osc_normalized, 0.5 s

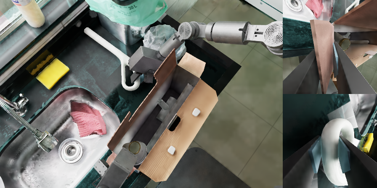R 614 -188 30, 26 53 -81, 60 56 57, 25. L 429 84 216, 16 -46 -87, 6 -88 47, 12. Camera 357 86 940, 21 -25 -94, -76 -65 0

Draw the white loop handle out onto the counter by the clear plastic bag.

[0.002, 0.005, -0.013, 0.000, 0.000, 0.000, 1.00, -0.001, 0.002, 0.001, 0.000, 0.000, 0.000, 0.78]
